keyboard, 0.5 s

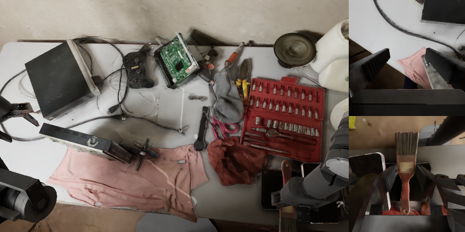R 251 689 -20, 7 98 -20, -99 9 12, 39. L -497 595 186, -1 99 -13, 81 8 59, 74. Camera 734, -8 93 35, 100 9 0

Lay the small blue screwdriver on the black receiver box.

R> d3 f1 w1 z14
